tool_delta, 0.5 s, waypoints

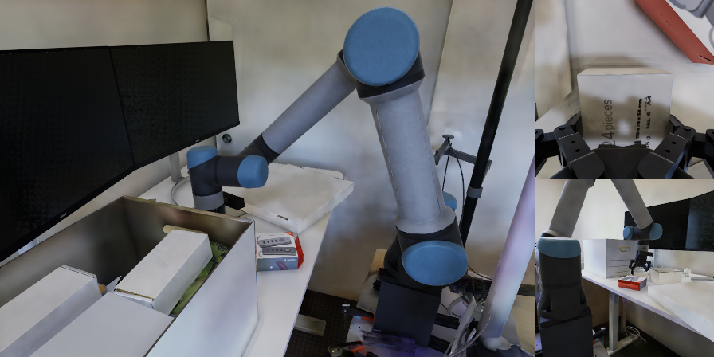R -135 556 719, 8 99 -8, 71 -12 -70, 78. Camera 588, 0 41 91, 100 0 0

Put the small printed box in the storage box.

R500505456500500500499
